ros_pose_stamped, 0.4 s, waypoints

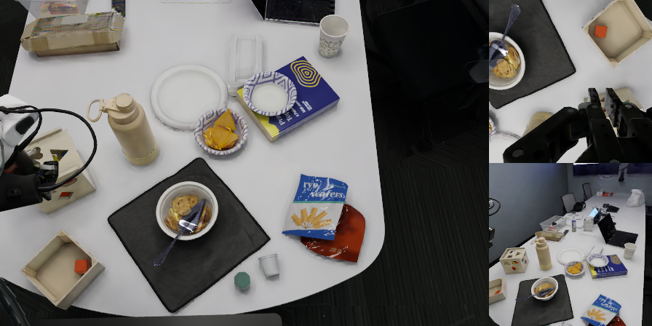R 324 159 344, -2 -7 -100, -18 98 -6, 13. Camera 12 -212 1087, 45 -1 -90, -2 -100 0
pose: {position: {x: 0.3245, y: 0.1585, z: 0.3441}, orientation: {x: 0.089, y: -0.995, z: 0.032, w: 0.014}}
gripper: {position: 0.0129}

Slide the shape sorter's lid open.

pose: {position: {x: 0.3705, y: 0.1930, z: 0.3079}, orientation: {x: 0.142, y: -0.990, z: 0.023, w: 0.012}}
gripper: {position: 0.0000}
